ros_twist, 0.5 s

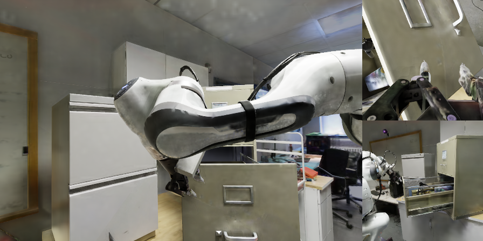R 450 163 365, 17 -64 -75, -19 72 -67, 48. Camera 46 515 552, 80 -60 3, -60 -80 -3

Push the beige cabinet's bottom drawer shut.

twist: {linear: {x: 0.041, y: -0.047, z: -0.001}, angular: {x: -0.01, y: 0.00, z: 0.07}}
gripper: {position: 0.048}
